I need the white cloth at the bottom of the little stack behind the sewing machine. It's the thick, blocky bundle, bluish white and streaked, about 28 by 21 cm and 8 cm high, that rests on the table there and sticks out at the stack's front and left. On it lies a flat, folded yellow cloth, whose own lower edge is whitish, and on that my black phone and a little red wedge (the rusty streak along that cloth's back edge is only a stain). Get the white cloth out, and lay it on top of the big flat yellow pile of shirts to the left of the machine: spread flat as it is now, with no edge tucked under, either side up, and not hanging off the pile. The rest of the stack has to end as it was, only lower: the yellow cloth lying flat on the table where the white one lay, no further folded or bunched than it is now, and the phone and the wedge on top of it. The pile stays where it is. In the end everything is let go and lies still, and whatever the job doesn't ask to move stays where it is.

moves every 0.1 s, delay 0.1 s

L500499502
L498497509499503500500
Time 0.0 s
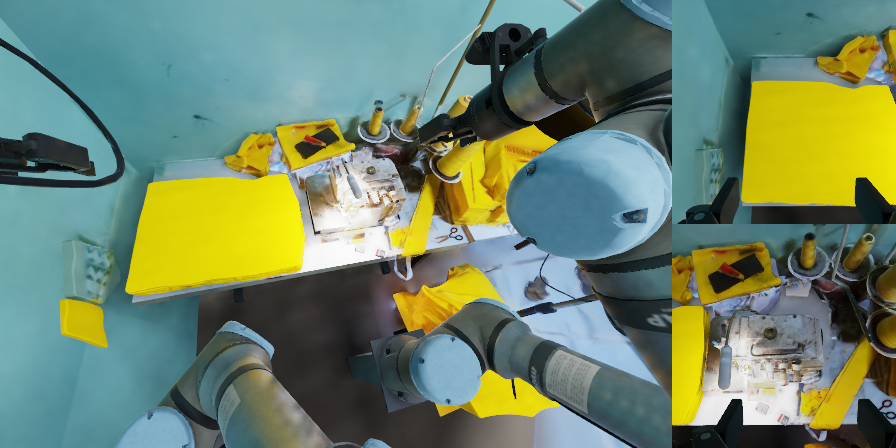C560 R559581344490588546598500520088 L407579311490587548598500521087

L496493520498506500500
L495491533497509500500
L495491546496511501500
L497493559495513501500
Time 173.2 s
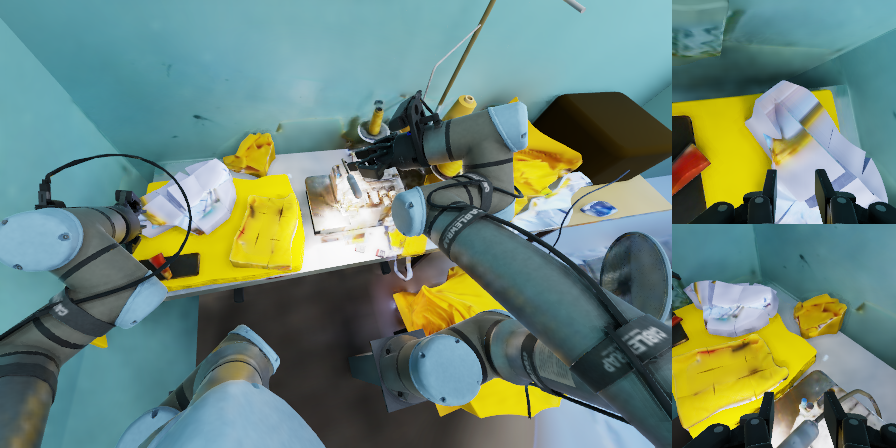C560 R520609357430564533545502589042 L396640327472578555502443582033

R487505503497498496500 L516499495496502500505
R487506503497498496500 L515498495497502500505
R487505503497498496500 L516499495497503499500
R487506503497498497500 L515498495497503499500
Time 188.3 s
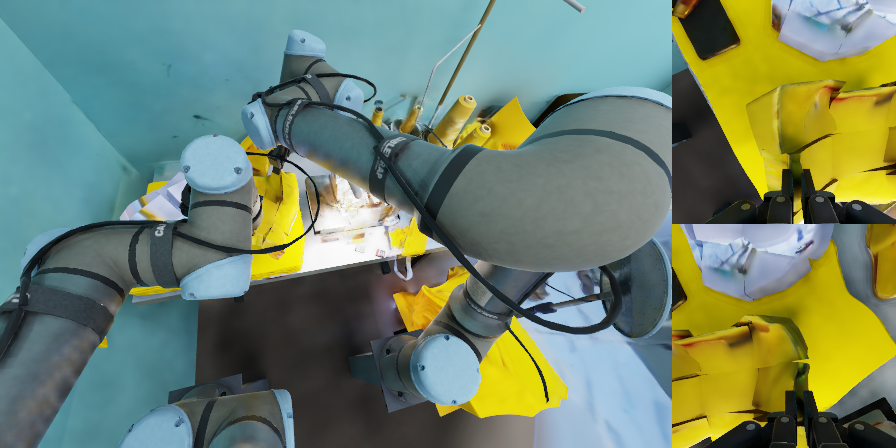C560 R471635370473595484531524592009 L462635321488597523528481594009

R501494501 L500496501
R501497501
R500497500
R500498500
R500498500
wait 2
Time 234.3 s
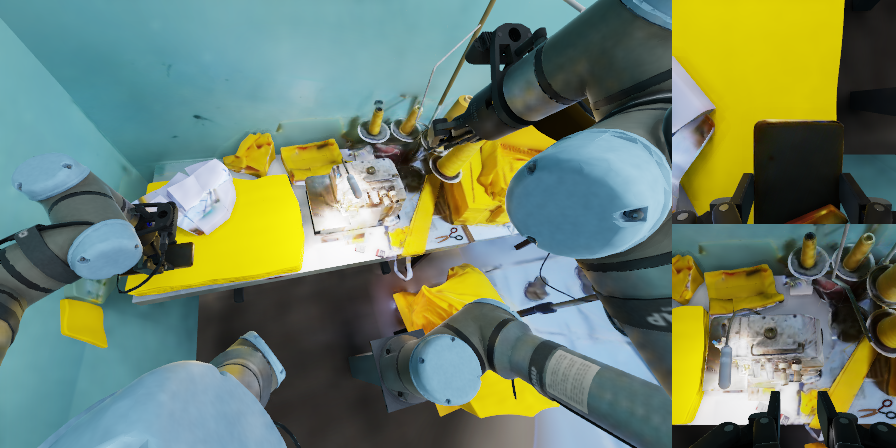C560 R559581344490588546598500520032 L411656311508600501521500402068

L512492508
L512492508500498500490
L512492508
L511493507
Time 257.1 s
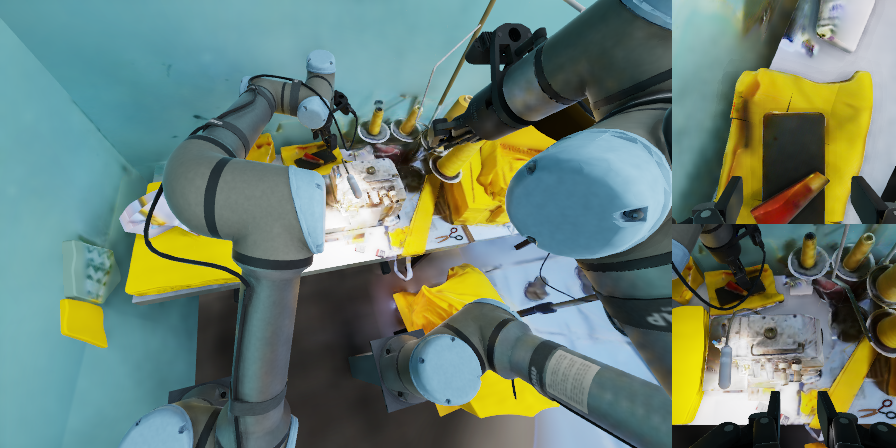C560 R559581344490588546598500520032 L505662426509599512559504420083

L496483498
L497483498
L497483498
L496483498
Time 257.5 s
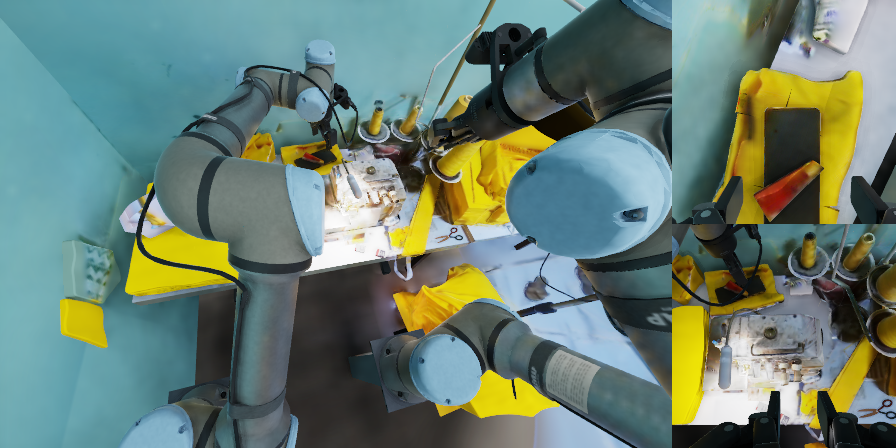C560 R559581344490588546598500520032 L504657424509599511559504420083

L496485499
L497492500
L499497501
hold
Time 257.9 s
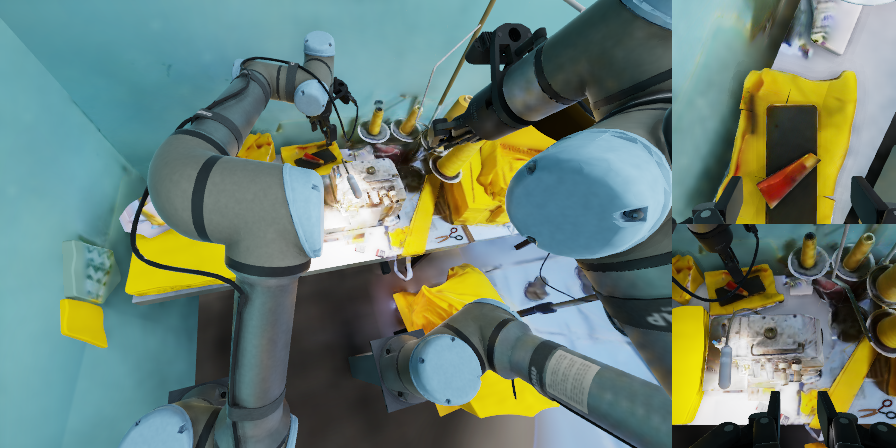C560 R559581344490588546598500520032 L504653424509599512559504420083

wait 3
L496499500500498500500
L487497499500495500500
L473492496501489499500
L459488493502483499500
L446484488502477498500
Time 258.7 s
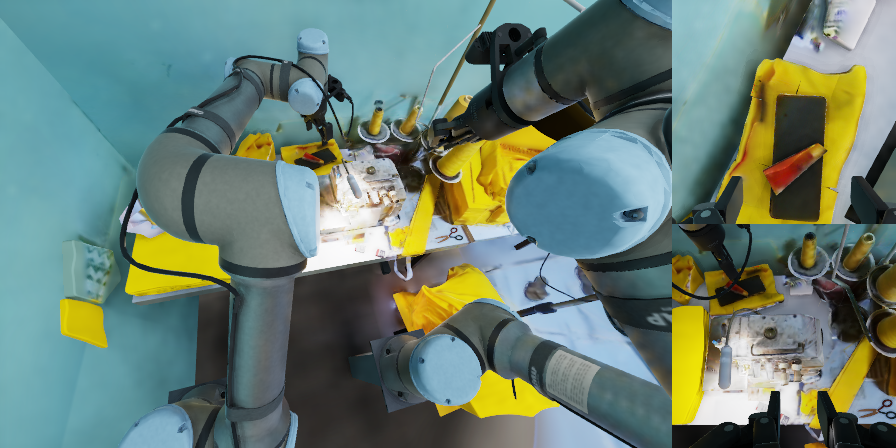C560 R559581344490588546598500520032 L495651423508599514568504427083

L437483482502473497500
L428481475503469496500
L424482468503466496500
L420482460503463496500
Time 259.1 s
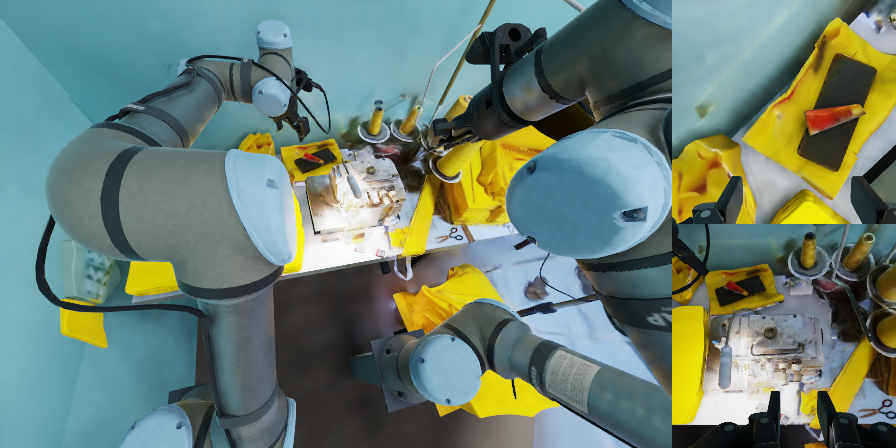C560 R559581344490588546598500520032 L470644414506598520591503458083

L420485451504460496500
L421488442505458495500
L426491435505458494500
L431495429505458494500
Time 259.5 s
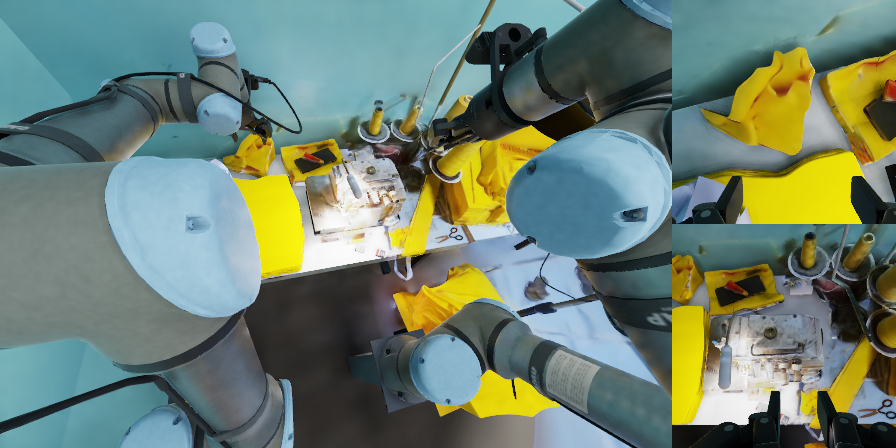C560 R559581344490588546598500520032 L442640394500596527600497509083

L439499424505458494500
L447504422506458494500
L455508422506459494500
L464512424506461494500
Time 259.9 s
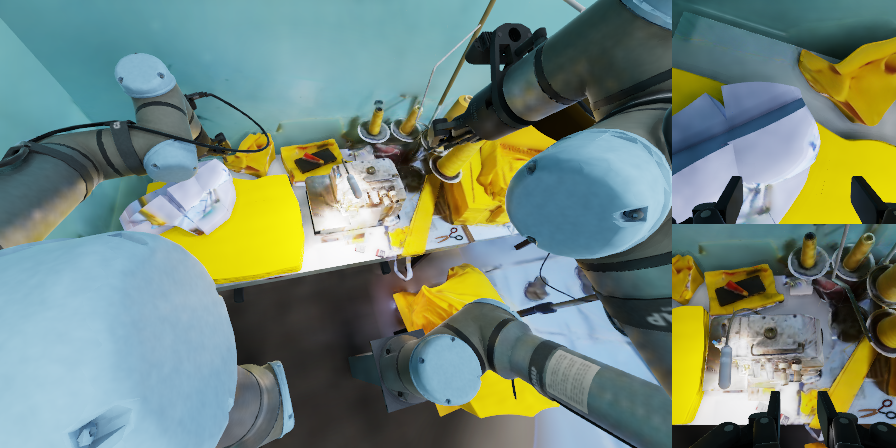C560 R559581344490588546598500520032 L421640366492595531580488558083

L471514427506464494500
L479516433506468495500
L485516441506471496500
L490516449505475496500
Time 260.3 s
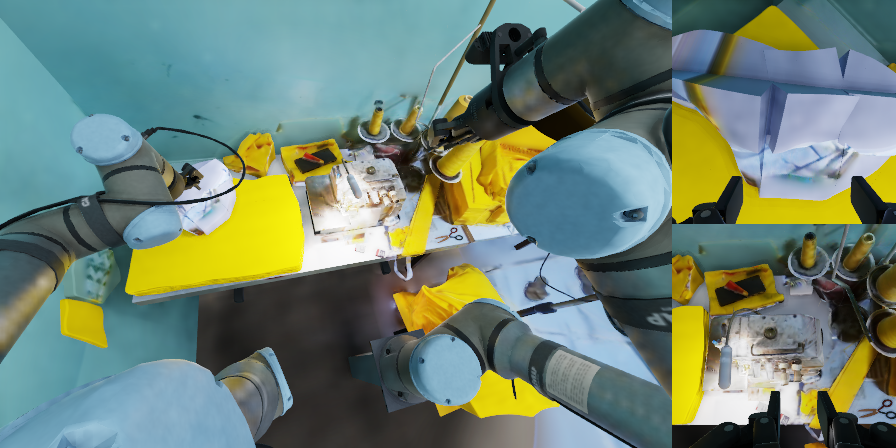C560 R559581344490588546598500520032 L413646340484593533548478585083

L493514459504479497500
L496511470503485497500
L498507482502491499500
L499504492501496499500
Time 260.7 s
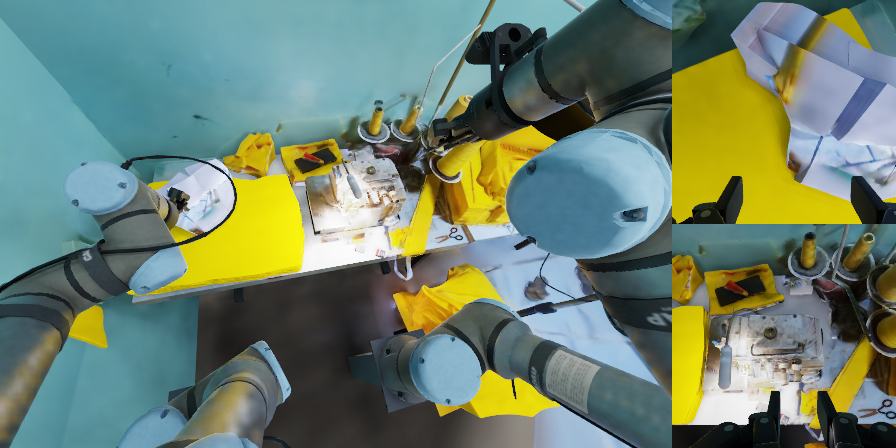C560 R559581344490588546598500520032 L411650328480592534528472592083

L500502498
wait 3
R495501504
R479505516499500502500
R455512531498500505500
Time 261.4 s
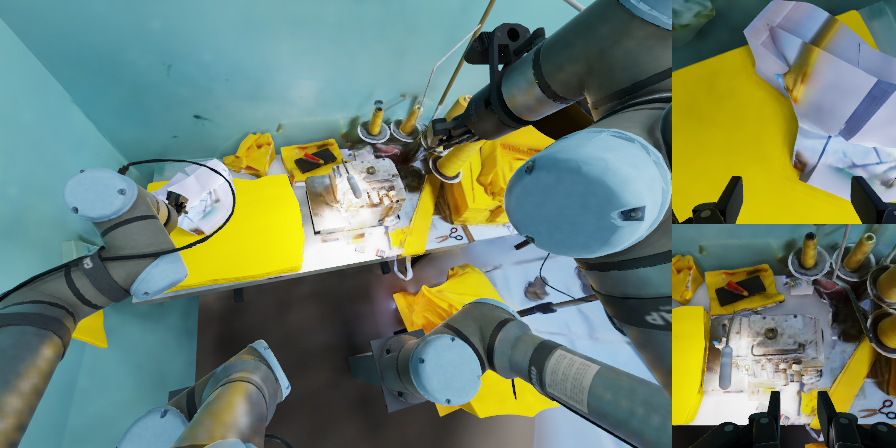C560 R557582346490588545598501520032 L411650328480592534527472592083

R429522545496500507500
R408533551495500508500
R390545552493500509500
R376558547492500510500
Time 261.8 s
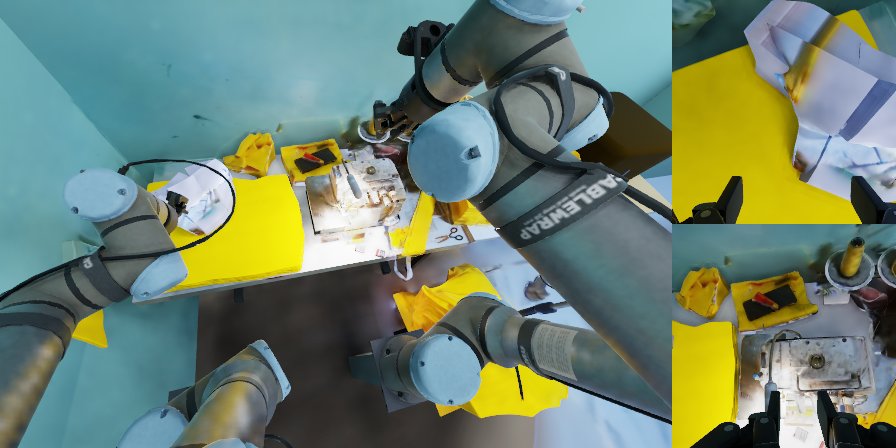C560 R526593363481590540597512520032 L411650328480592534527472592083

R367570537490500510500
R366580524490500509500
R416553511493500505500
R420557502494500504500
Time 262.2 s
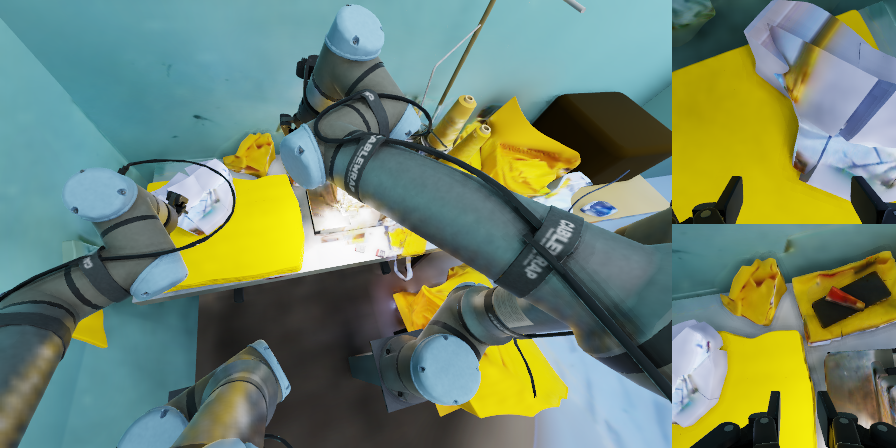C560 R480619373471591529595525518032 L411650328480592534527472592083

R416565494493500505500
R395588486490500505500
R417576482491500504500
R438559482493500503500
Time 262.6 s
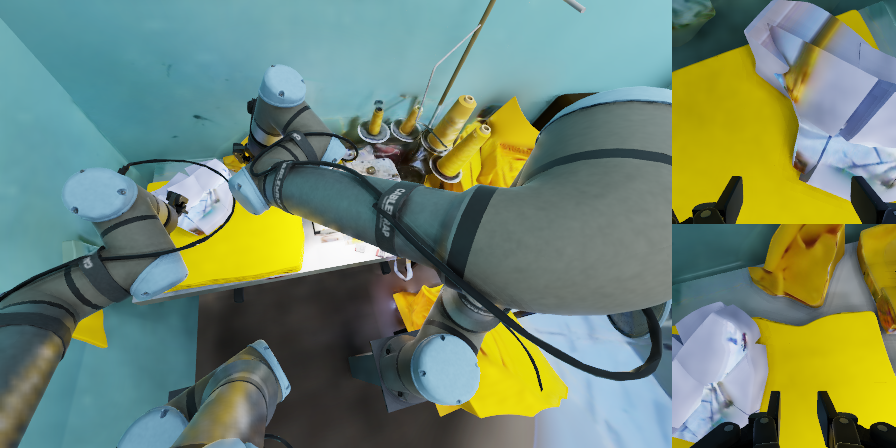C560 R449644369466592520594531515032 L411650328480592534527472592083

R463538487496500502500
R484516494
R496504499
hold
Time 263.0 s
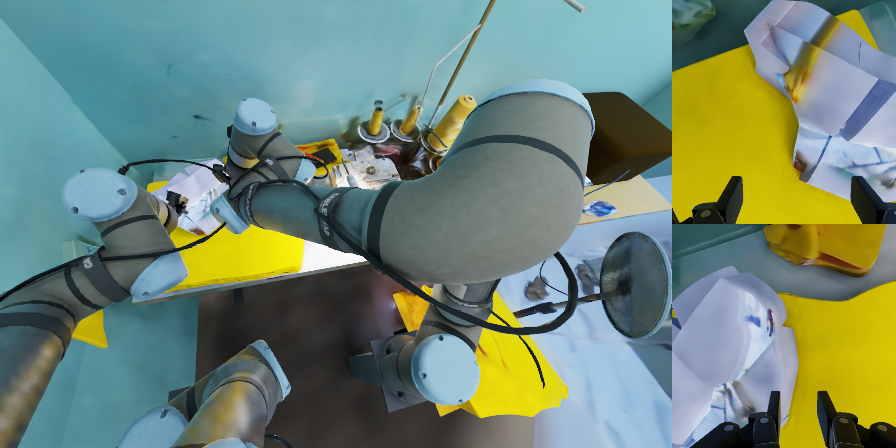C560 R440654366465592517593533514032 L411650328480592534527472592083

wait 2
R498500500500499503500 L498503502503507499492
R496501499501499507500 L497506504506514498492
R495502498501498509500 L495507505508519498485
R496503498500498508500 L495506505508519498493
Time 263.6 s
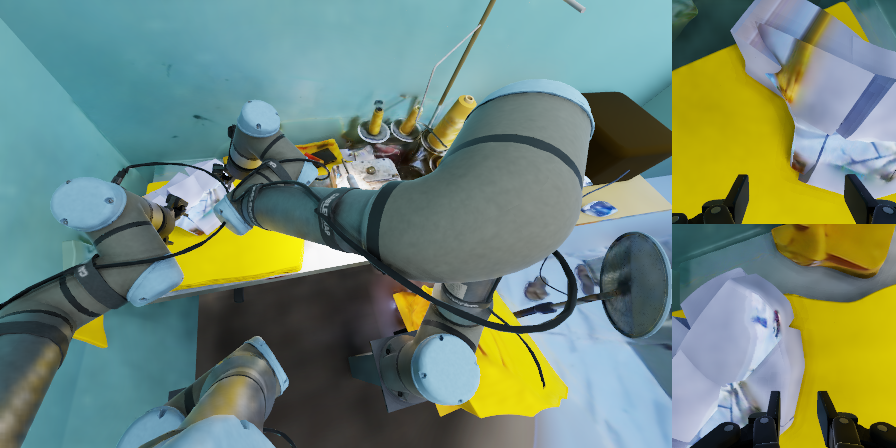C560 R439654365458589517590540515032 L410652329487590541539466586075

R498502499500498505500 L496504504505512499493
R498502499500499505505 L497504504505511499493
R497502499500499505505 L498504504505511499493
R497502498500499505505 L497504503506513498493
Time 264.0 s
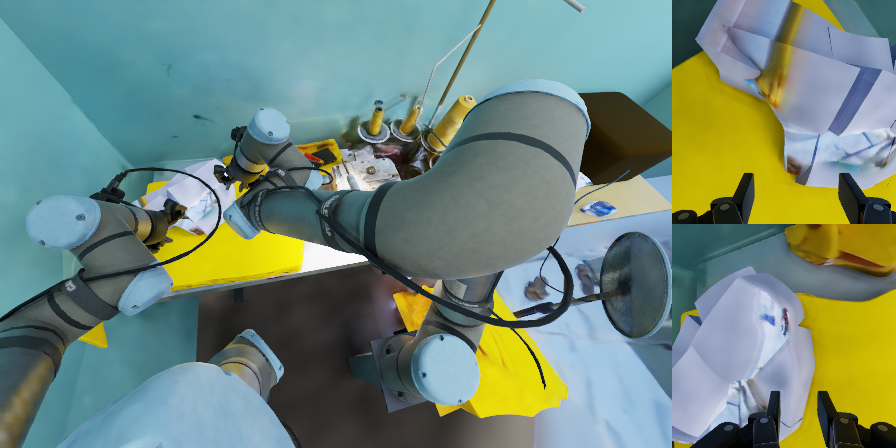C560 R437654365451586516587546517037 L409654330496587549552460575060

R498502499500499505500 L497504503505511498492
R498502499500499505500 L497504502505510499492
R498502499500499505500 L497504503504510499493
R498502498500499504500 L498503503504509499500
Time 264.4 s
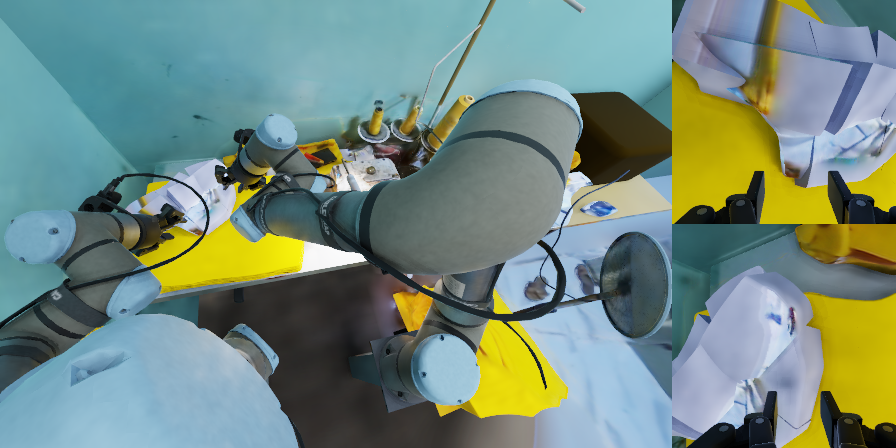C560 R436655365445582516584552518037 L408656331505584554560454565052

R499501499500499503505 L498502503503508499493
R499501499500499503505 L497502502504507500493
R499501499500499503500 L498502502503507499493
R499502499 L498502502503506499500
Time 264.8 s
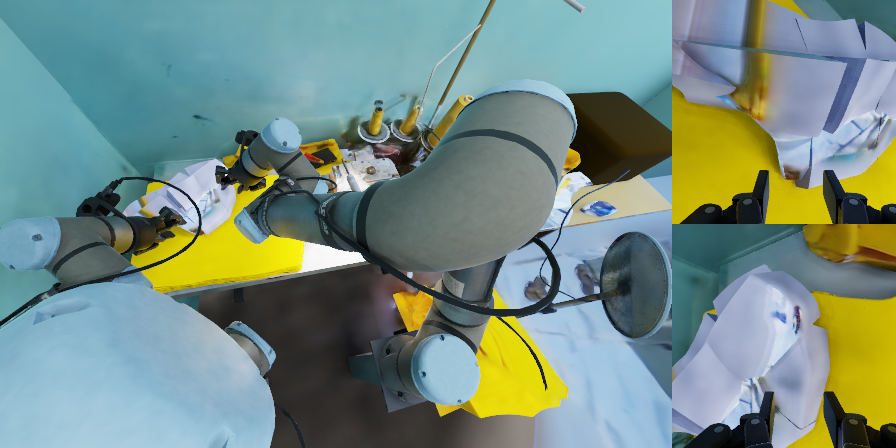C560 R435655364442580515581555519042 L407657332511581557566451557045

R499502500500499502500 L498501502502506499500
R500502500500499502500 L498501502502505500500
R500501499 L498500502502504500500
R500501499500500502500 L498501502502504500493
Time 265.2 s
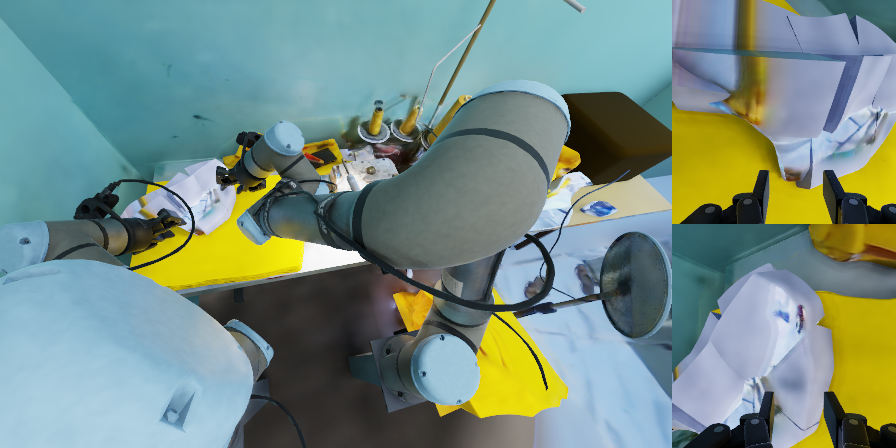C560 R435655364440578515579557520042 L407657332516580558569449552045

L498501501502504500493
R499501499500500503500 L498501502502505500493
R499501499 L498500502502505500500
R498501499500499503500 L498501502502505499500
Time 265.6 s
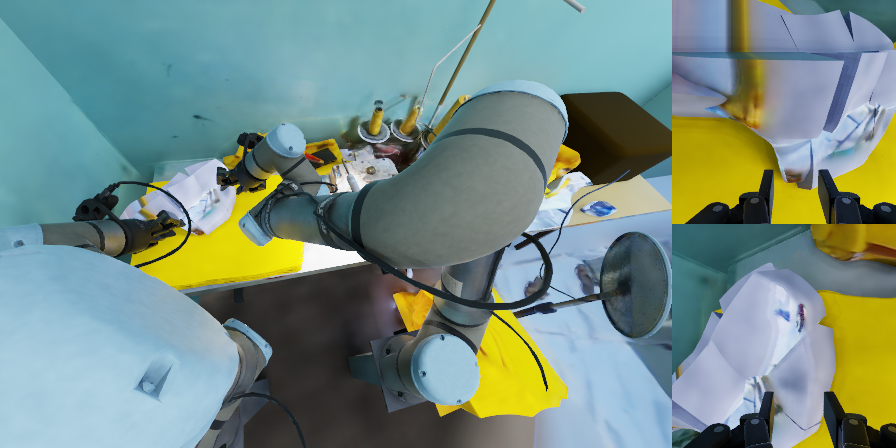C560 R435655364438577515578559520042 L406658332520578559571447546038

R498500500500499503500 L498501502502505499500
R498500500500499503500 L498501502503505499500
R499501500500500503500 L498500502503505500500
L498500501502503500500
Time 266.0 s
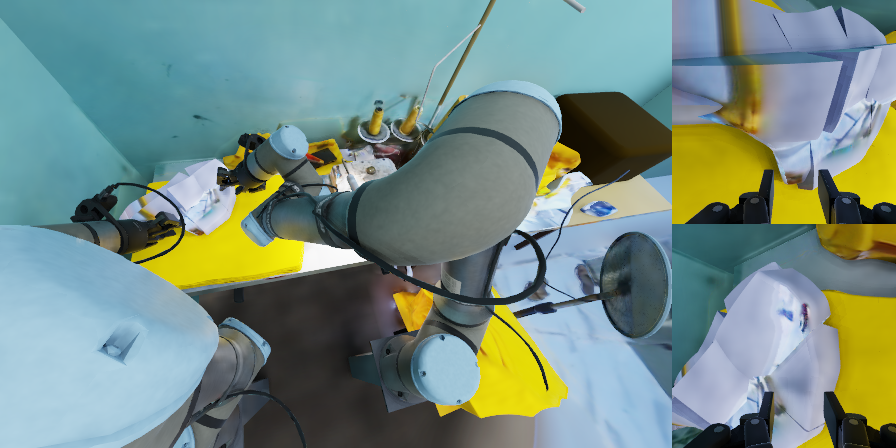C560 R434655364435575514576562521042 L406659333524576560573445540038

hold
hold
hold
hold
hold
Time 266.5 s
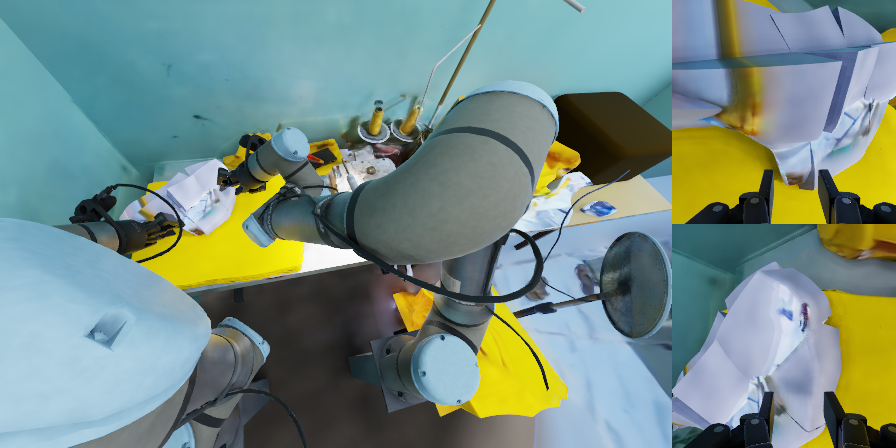C560 R434655364435574514575562521042 L406659333525576560574445539038

hold
hold
R499503500503500499500 L500501501
R497506501506500498500 L500502501500500501500
R496507501508500498500 L500503501
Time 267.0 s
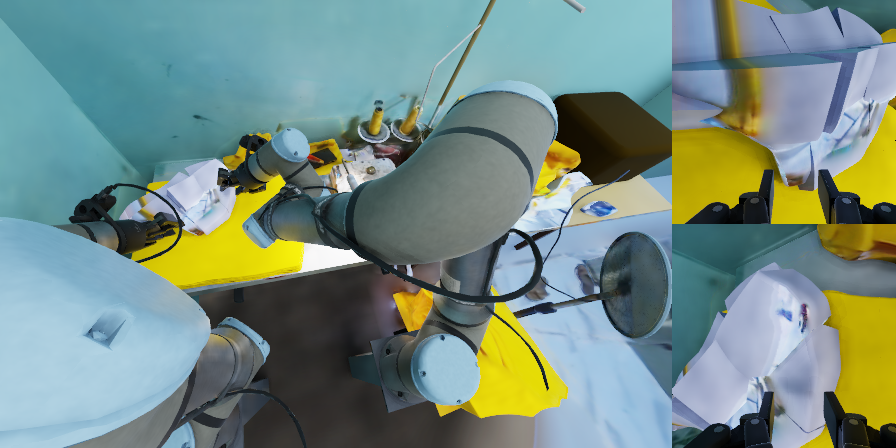C560 R434656364435574517576561523042 L405659333525576560574445539038

R496506502507500498500 L501504501
R497506501506501499500 L502504500
R498504501504500499500 L502503500500499501500
R498504500503500499500 L502503500
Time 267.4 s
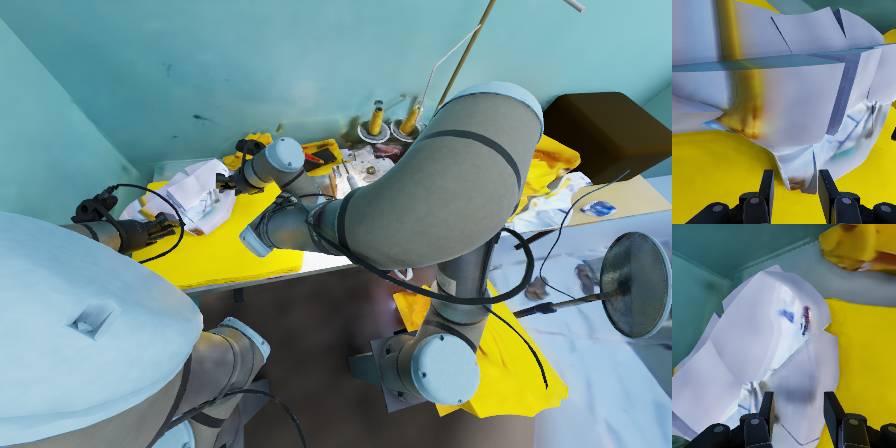C560 R432659365437574523577558527042 L405660334524576560574446539038

R498503501503500499500 L502504501
R498504501503501499500 L502504501
R498504500 L502504500
R498504500502500500500 L502504500500500501500
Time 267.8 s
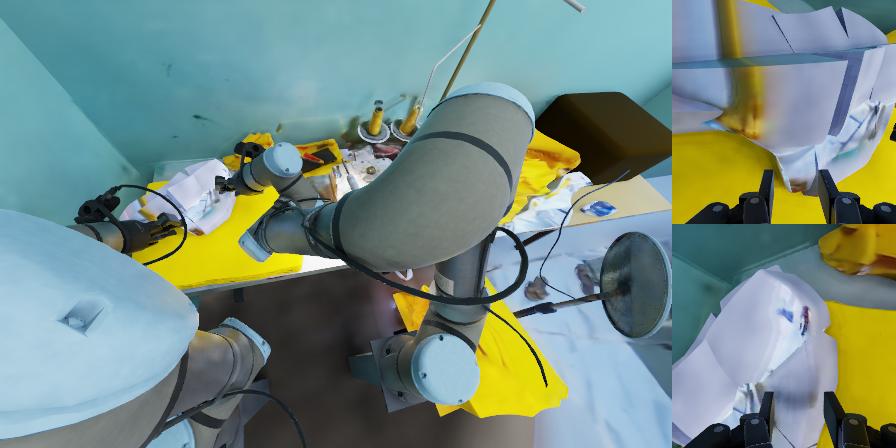C560 R432660365438574526578556528042 L405661334523576561574446540038

R499503500 L502503500
R499502500 L502503500
R499502500 L502503500
R499502500 L502504500
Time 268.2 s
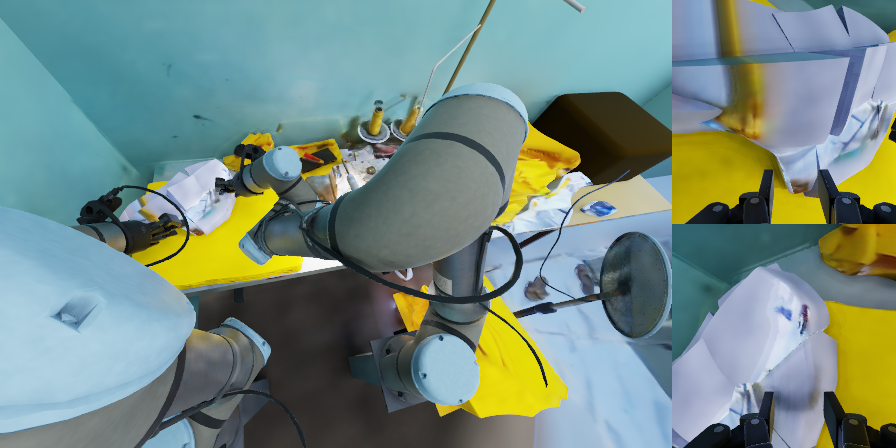C560 R432661365437573526578556529042 L406662334522576561575447539038

R499502500 L502504500500500501500
L501504500
R499502500 L501504501
R499502500 L502503500
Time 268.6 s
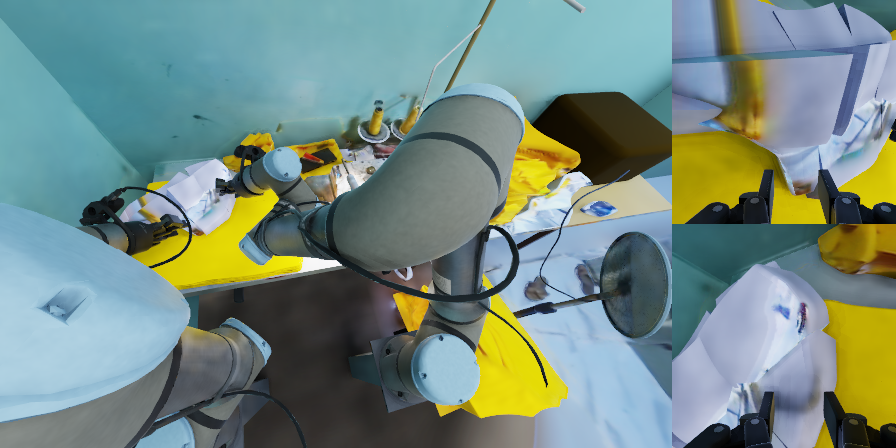C560 R432662365437573526578556529042 L406663335521576561576448539038

R499503500 L502501500
R499502500
R499503500
R499503500
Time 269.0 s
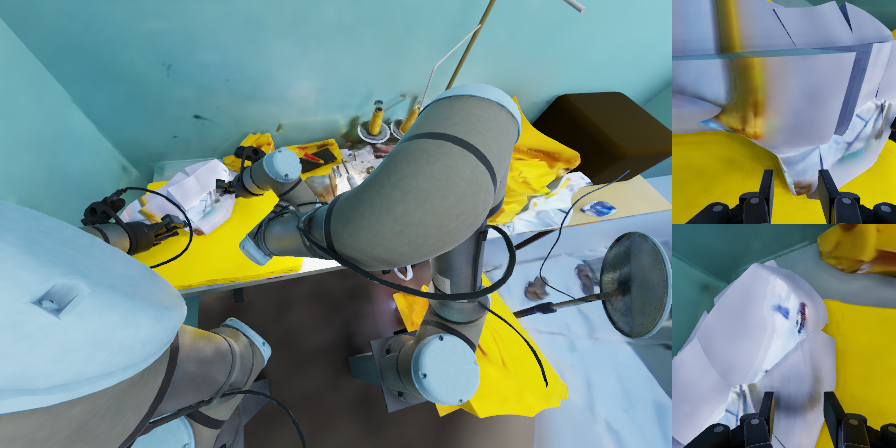C560 R432662365437573526578556529042 L406663335521576561575448539038

R499502500
hold
hold
R499501500500500499460
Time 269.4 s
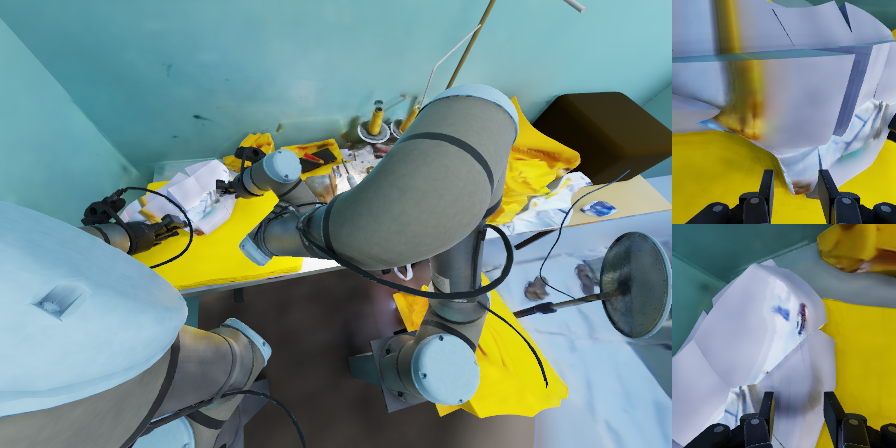C560 R431663365437573526578556529042 L406663335521576561575448539038

R499501500500500499460
R500501500500500499460
R500500500500500500477
R500499500501500500493
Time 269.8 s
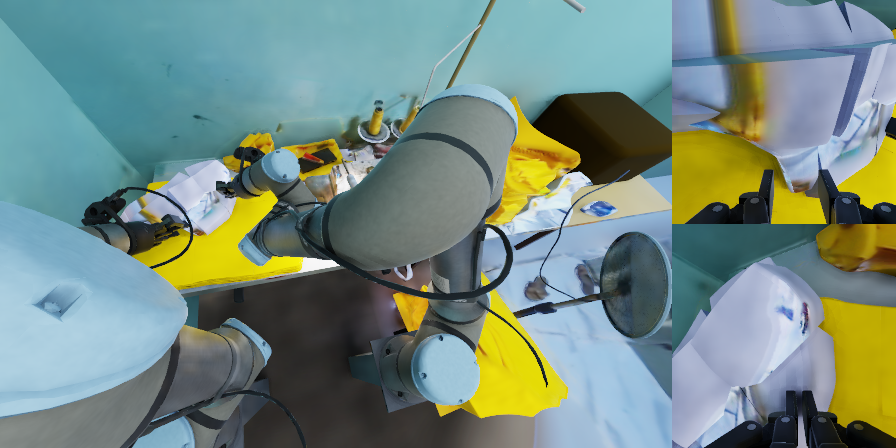C560 R431663365438574526578555529001 L406663335521576561575448539038

hold
hold
hold
hold
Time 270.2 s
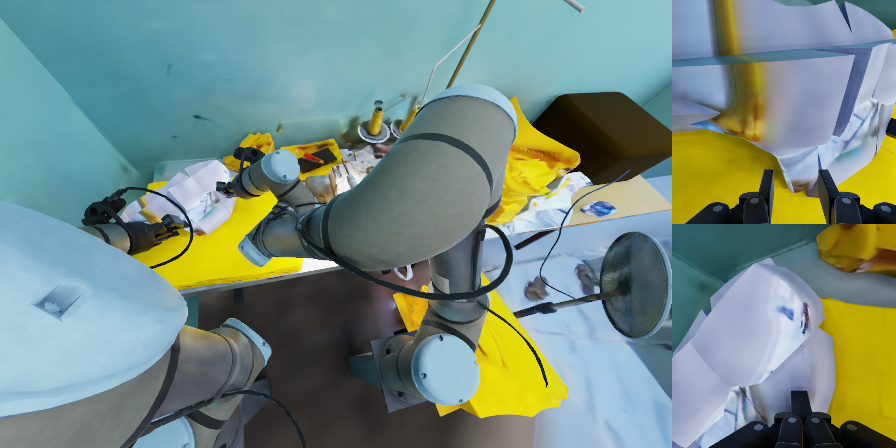C560 R431663365438574527578555529001 L406663335521576561575448539038

hold
hold
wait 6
R501494500
R501488499
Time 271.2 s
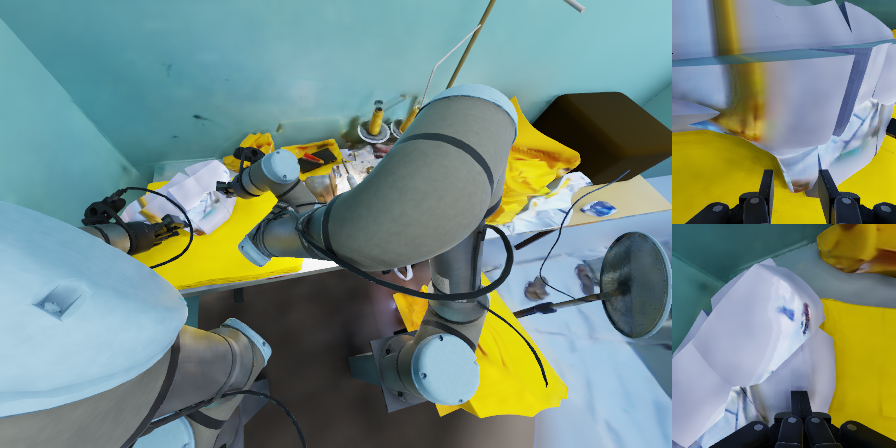C560 R431663365438574527578555529001 L406663335521576561575448539038

R501488499
R500492499496502496514
R499495499493504491512
R497493499491506487523
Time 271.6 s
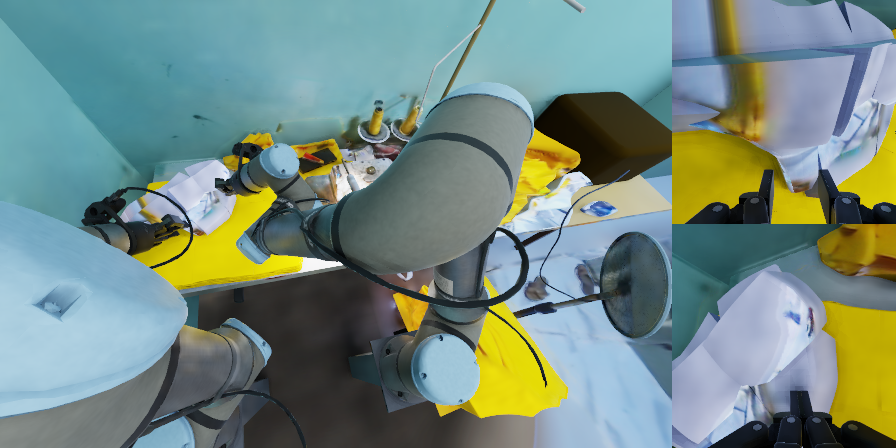C560 R432659365442578525581552525014 L406663335521576561575448539038

R497494498491506486511
R497494498490506485525
R497494498490506485514
R497496499494504491512
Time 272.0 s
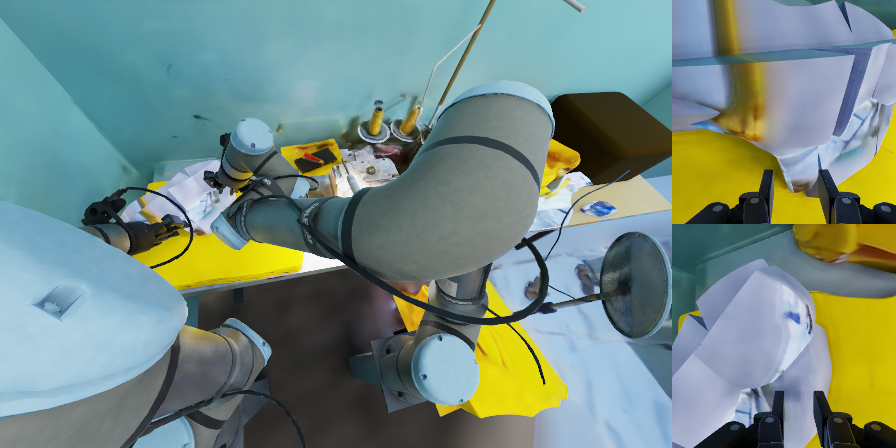C560 R431657364460590519592538513038 L406663335521576561575448539038

R498498500498502497500
hold
hold
hold
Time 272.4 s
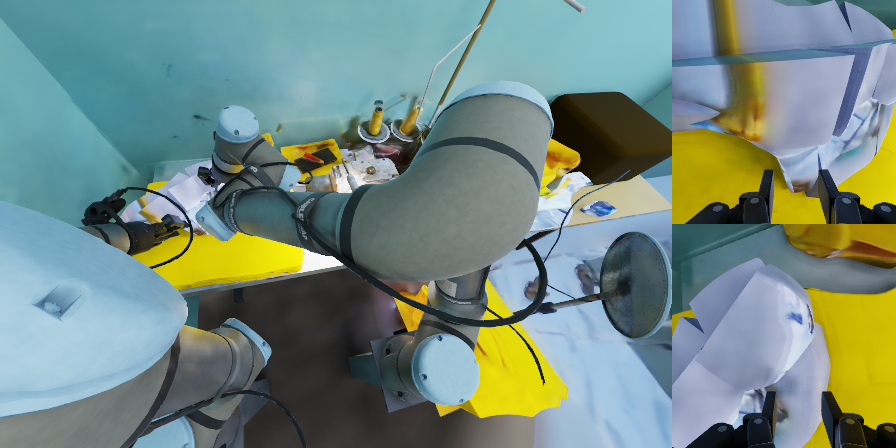C560 R430656364463591518593536511039 L406663335521576561575448539038

R499504500
R499507500
R498508500
R498508500
R498507500
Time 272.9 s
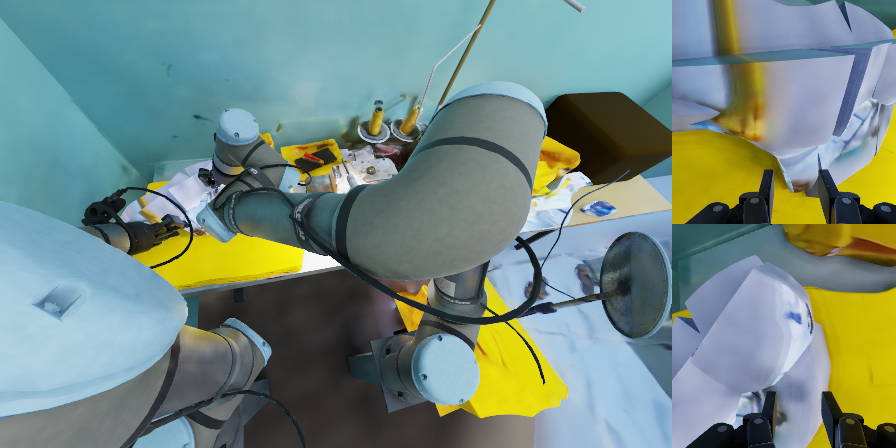C560 R430658364463591518593536511039 L406663335521576561575448539038

R499506500500500499500
R499505499
R500505499
R499504500
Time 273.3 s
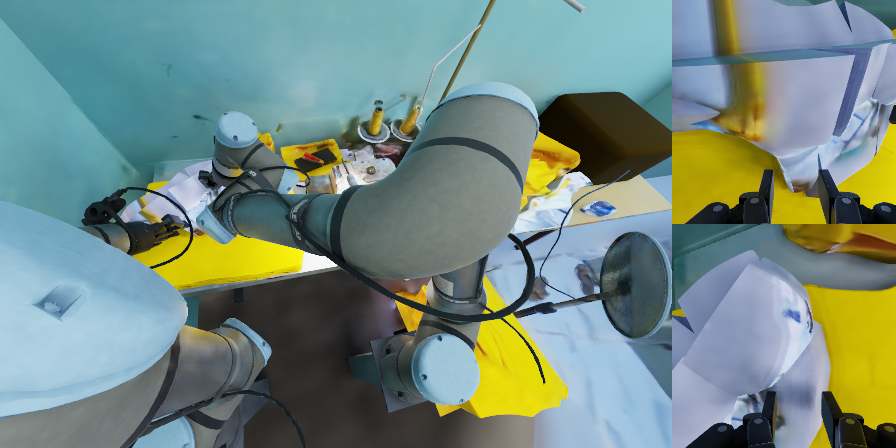C560 R429660364464591518593535511039 L406663335521576561575448540038

R500505500
R499505500
R500503500
R500504500
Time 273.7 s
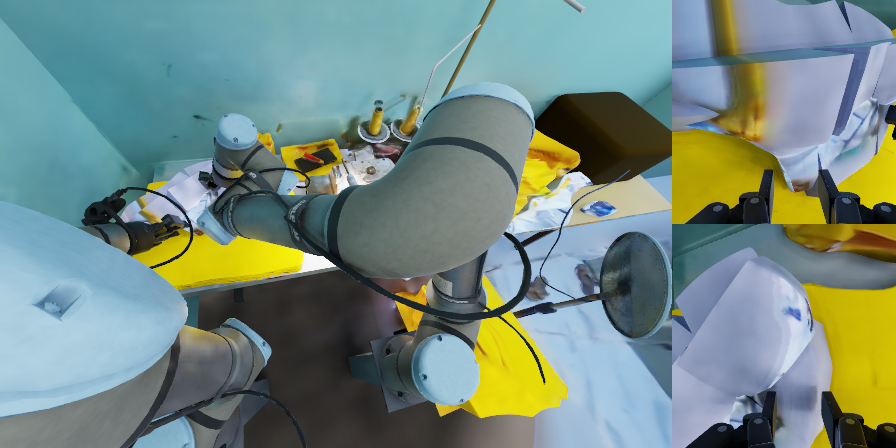C560 R429661364463591518593535511039 L406663335521576561575448539038

R501504499
R500505499
R501505499
R501506499
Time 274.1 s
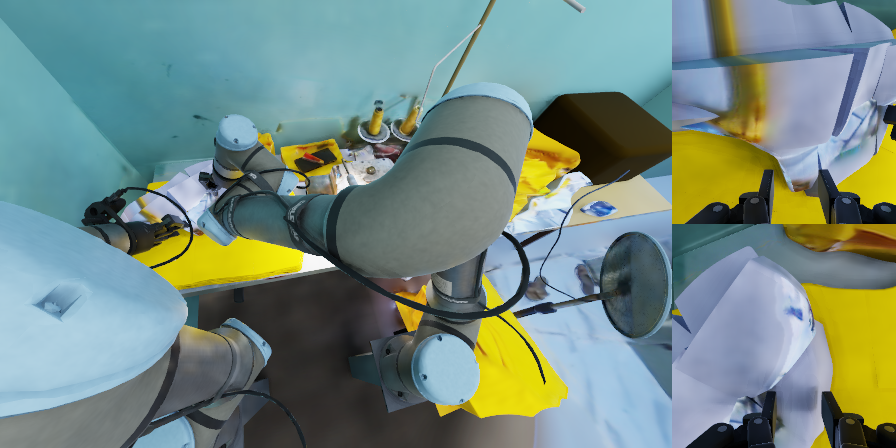C560 R429661364463591518593535511039 L406663335521576561575448540038

R501505499
R501506499
R501507499
R501507499
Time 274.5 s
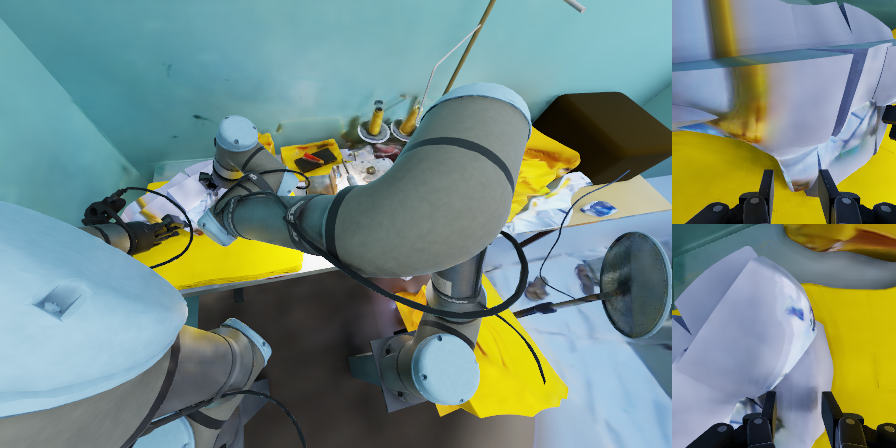C560 R429662364463591518593536511039 L406663335521576561575448540038

R502508499
R502508499
R502508498
R502507498
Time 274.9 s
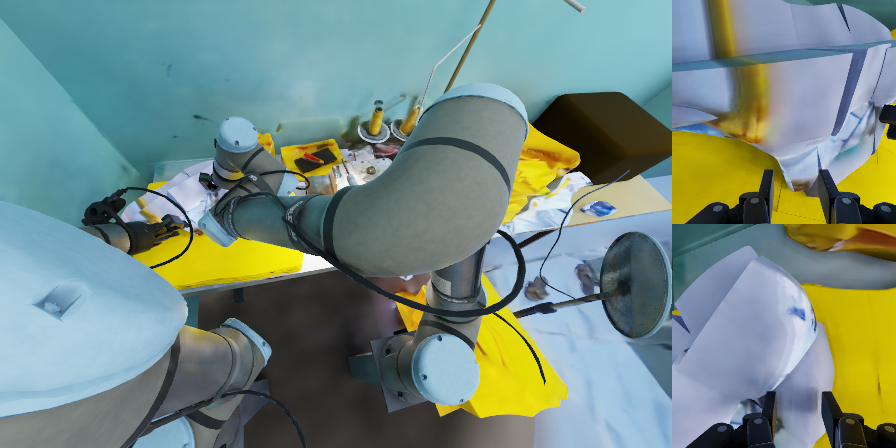C560 R429663365463591518593536511039 L406663335521576561575448540038

R503506498
R502506498499500498462
R502506498499500499462
R502505499499500499463
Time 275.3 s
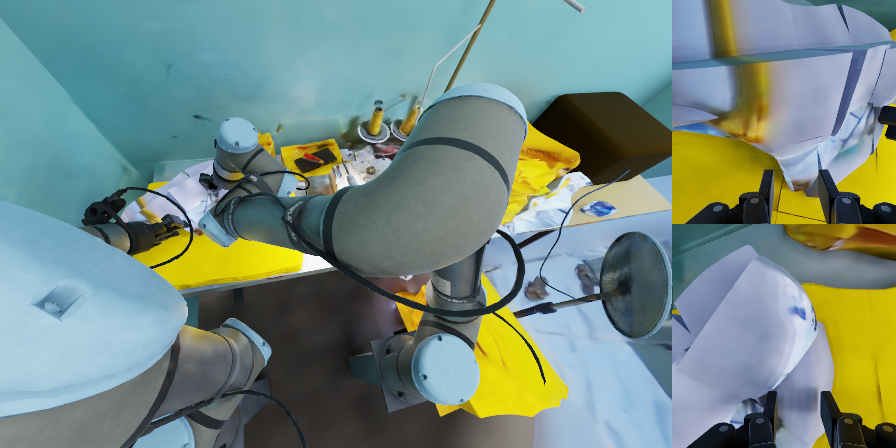C560 R428662364463591518593536511020 L406663335521576561575448540038

R504507500499500499480
R504505498
R503505498
R502501497
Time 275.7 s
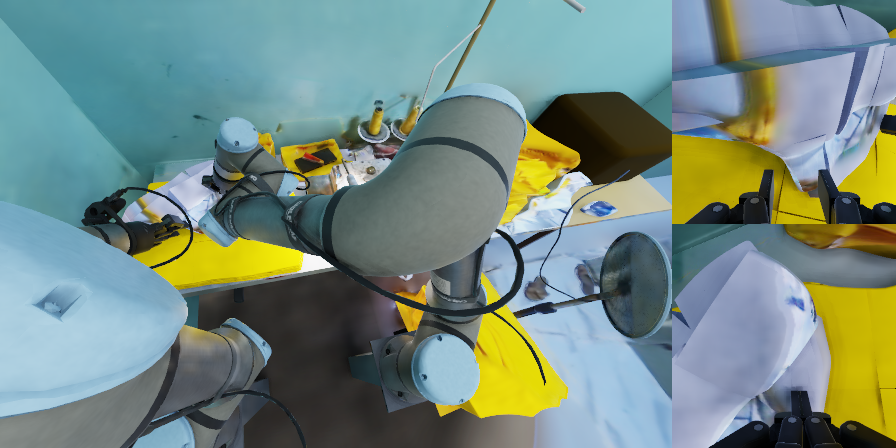C560 R429663364463591517593535511000 L406663335521576561575448540038

hold
hold
hold
hold
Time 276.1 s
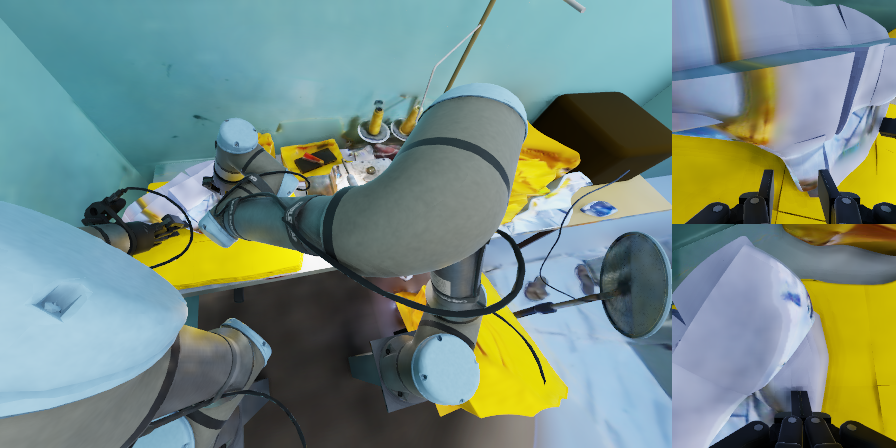C560 R429664364464592517593535511000 L406663335521576561575448540038

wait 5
R501494500 L499495497
R501488500 L498490494
R502484500 L496485493
R501487500 L496488495
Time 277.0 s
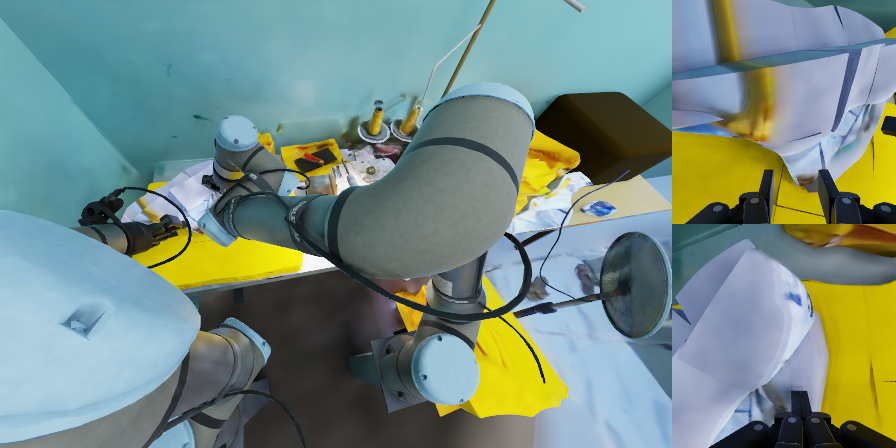C560 R430660363464592517593535511000 L406660333521577561575448539038

R503489502499501500500 L496488495501498500500
R504490503498502500500 L496488494501497500500
R506489504497503500500 L496486492501496499500
R508494506493504499514 L496488493500493498500
